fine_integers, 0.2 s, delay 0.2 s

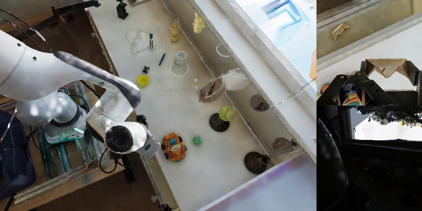R 286 -232 76, 26 23 -94, 29 91 31, 64. Camera 236 -462 877, 17 37 -91, 91 -42 0
28645,-23174,7625,4927,28553,4101,6378

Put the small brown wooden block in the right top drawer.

25180,-28800,3375,2013,27456,3670,2319
